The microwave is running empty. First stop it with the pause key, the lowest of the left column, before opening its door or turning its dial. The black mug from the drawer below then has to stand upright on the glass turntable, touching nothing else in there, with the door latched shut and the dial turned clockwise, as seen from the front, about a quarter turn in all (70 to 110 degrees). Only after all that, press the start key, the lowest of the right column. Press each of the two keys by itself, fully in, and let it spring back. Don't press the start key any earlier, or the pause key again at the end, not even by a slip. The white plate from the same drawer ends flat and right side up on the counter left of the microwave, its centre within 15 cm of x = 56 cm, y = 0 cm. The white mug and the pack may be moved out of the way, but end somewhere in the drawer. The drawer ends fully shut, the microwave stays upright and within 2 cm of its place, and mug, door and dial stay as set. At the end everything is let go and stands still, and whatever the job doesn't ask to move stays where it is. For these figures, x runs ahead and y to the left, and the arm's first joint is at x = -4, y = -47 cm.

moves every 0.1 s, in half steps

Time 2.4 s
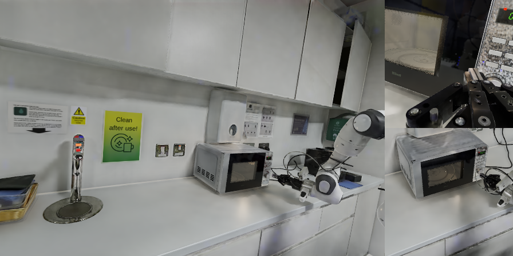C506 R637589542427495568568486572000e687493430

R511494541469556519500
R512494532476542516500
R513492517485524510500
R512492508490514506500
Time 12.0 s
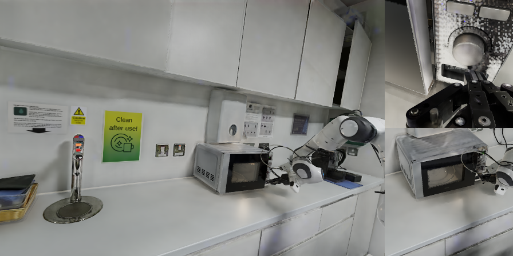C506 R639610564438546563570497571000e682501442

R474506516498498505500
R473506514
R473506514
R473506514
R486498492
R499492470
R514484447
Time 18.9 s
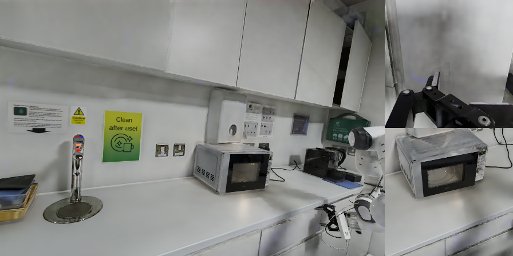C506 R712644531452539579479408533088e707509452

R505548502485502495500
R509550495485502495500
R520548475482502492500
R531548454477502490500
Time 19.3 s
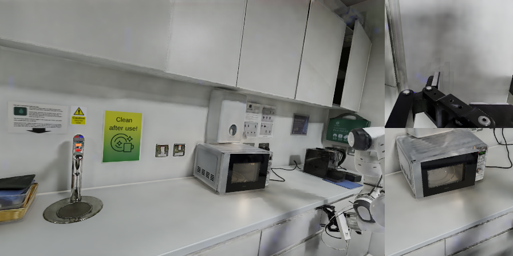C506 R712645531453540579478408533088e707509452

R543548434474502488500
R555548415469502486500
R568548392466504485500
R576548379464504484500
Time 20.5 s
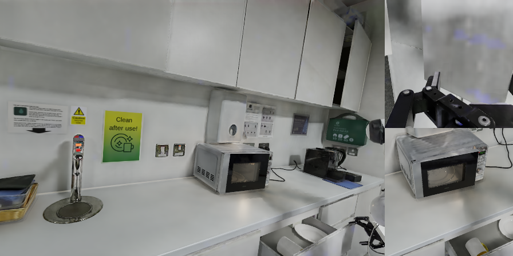C506 R737645491461564566465424554088e711497434

R564542388469504486500
R556542401472504489500
R548542413472502489500
R544542419475502490500
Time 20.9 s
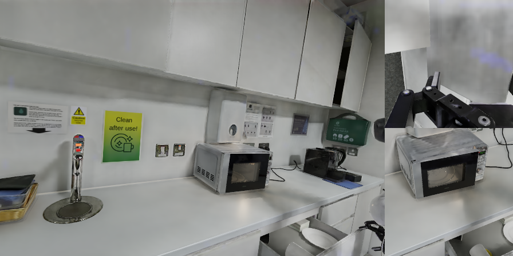C506 R743645482463568563463427557088e713496430

R540540425476502492500
R539542429476502492500
R537540430477502492500
R536540433477502492500
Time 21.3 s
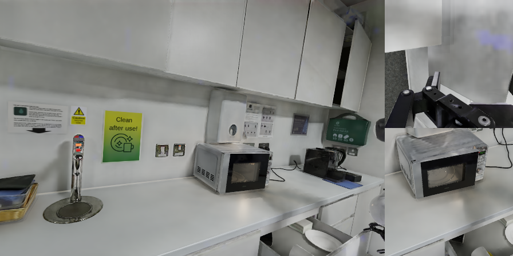C506 R745645478463569562463428558088e713495429

R536540431477504492500
R537540430477502492500
R537540430477502492500
R537540430477502492500
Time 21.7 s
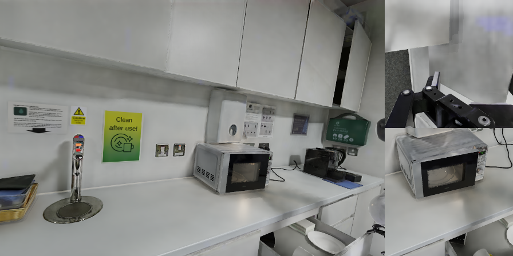C506 R747645475464570561462429559088e714495428

R533540436480502493500
R530540444480502493500
R529542446480502493500
R529542446480502493500
R529542446480502493500
R529542446480502493500
R529542446480502493500
R529542446480502493500
R523520453480502493500
R519498461480502493500
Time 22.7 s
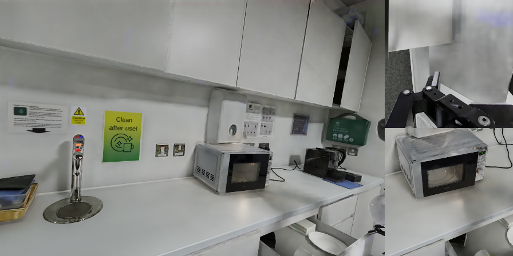C506 R747645474464571561462429560088e714494427

R514474469480502493500
R508452477484502493500
R507424478488502496460
R502400484494498500460
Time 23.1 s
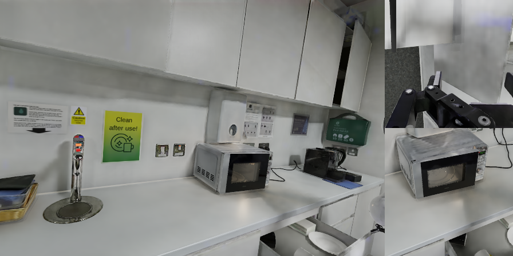C506 R748640471464576553460435565080e711491417

R497388486494492500460
R492384486491488499460
R471412498483478489468
R452442510476468481477
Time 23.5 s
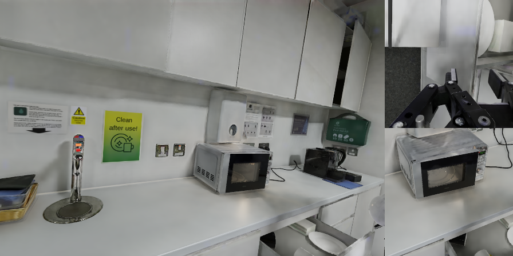C506 R746626469458580543453440564043e707487398

R423474528464454469486
R405500538453442460500
R398514546446434454500
R397520550443432453500
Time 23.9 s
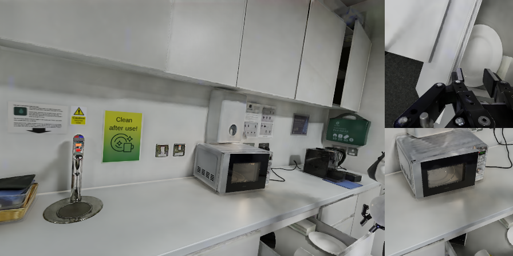C506 R730624473463592511425464555034e702486394

R403524550448432449500
R410528550451430446500
R417534540460432440500
R424540536469432437500
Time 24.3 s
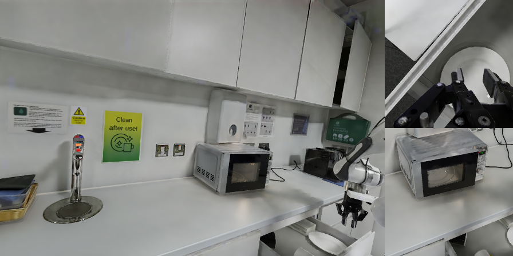C506 R714628478493598481404499527034e697486403

R427544528482432432500
R426544526491430431500
R426544526506430431500
R421546524516428436500
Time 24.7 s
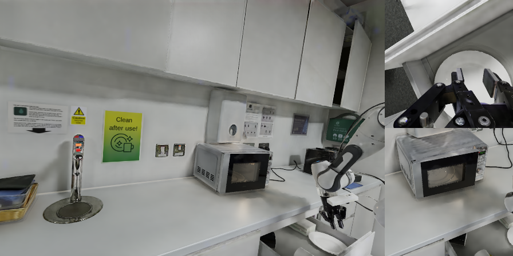C506 R703633480537591481407535489034e691487411

R421548517526428441500
R418550510533428447500
R428556508534438459500
R438558507531448469500
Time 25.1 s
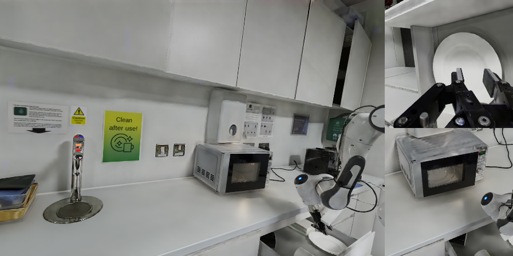C506 R693639480562577514429562467034e684489418

R459564511526464477500
R470572516522474485500
R479584519518482491500
R481594522515486494500
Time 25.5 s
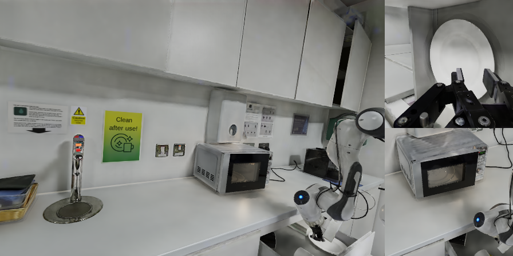C506 R690648481565570531440572464034e679494428

R483592524514490497500
R485586523510492498500
R486564518508494499500
R487542516504496500500
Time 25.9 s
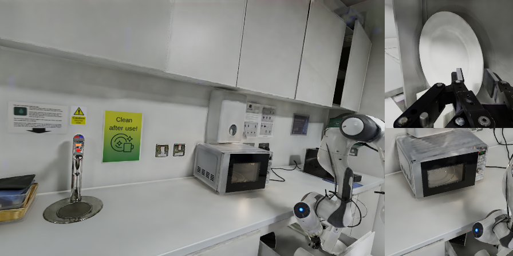C506 R689658482564567536442574465034e675500439

R487524516
R489514515
R488510513
R489510511
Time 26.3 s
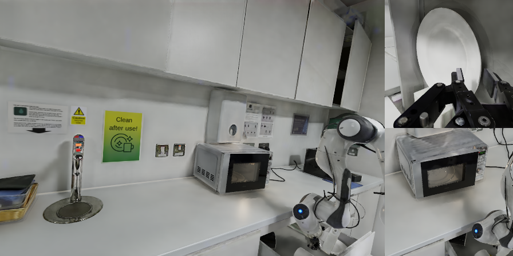C506 R689659483564567537442574465034e674502441

R492510507
R495508504
R498506501
hold
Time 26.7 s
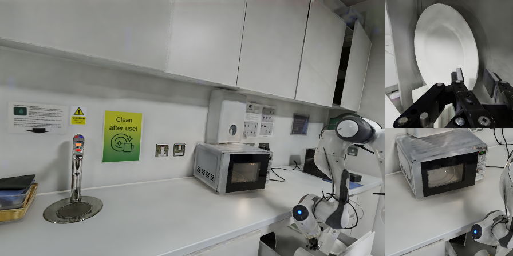C506 R688660483564567538442574466034e673503442

hold
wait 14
R508504503
R516510507
R523512510501500497500
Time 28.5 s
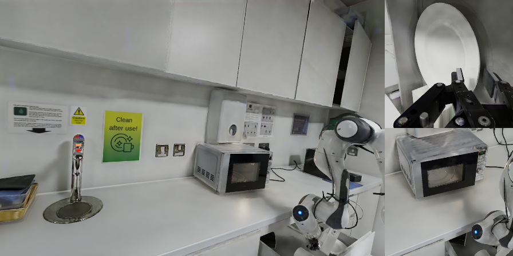C506 R689660484564567539443575466034e674503443

R527512513
R528514513
R528516513
R526518512
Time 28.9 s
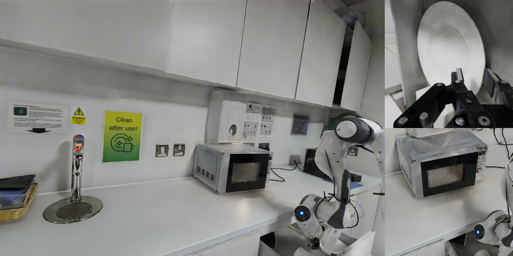C506 R691660486564566540444575466034e674503443

R528522511
R530524510
R534528511
R537530512497506499500
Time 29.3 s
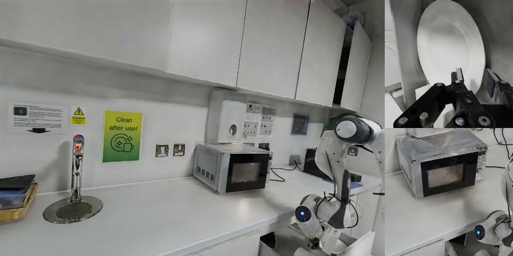C506 R691660486563566541444575466034e674503443

R541534512497506497500
R541532512497506497500
R534528511497506497500
R526520512499506498466
